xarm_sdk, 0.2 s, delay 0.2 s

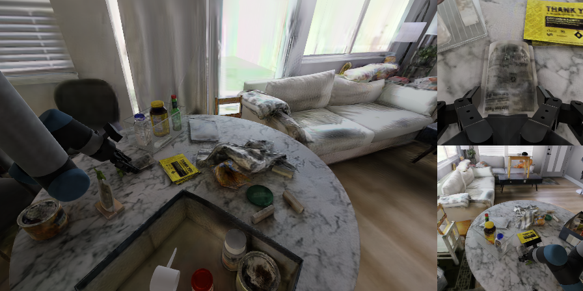R 491 117 16, 55 -14 -82, -24 -97 0, 73. Camera 213 -466 494, 69 46 -56, 57 -82 2
arm.set_servo_cartesian([491.3, 116.6, 16.1, 179.9, -34.5, -14.0])
arm.set_gripper_position(728)

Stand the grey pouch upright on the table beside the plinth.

arm.set_servo_cartesian([492.7, 116.1, 18.3, 179.8, -34.8, -13.8])
arm.set_gripper_position(326)
